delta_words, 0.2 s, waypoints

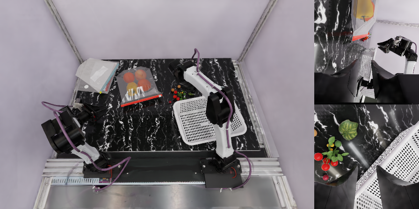R 193 819 572, 51 79 33, 80 -29 -52, 37. L -306 845 471, 62 24 75, 14 -97 19, 26. Camera 948, -1 86 51, 100 1 0

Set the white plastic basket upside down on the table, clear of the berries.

R right 67 up 19 near 26 tipnear 16 ccw 11 tipleft 5 open 3 L right 0 tipaway 0 close 1
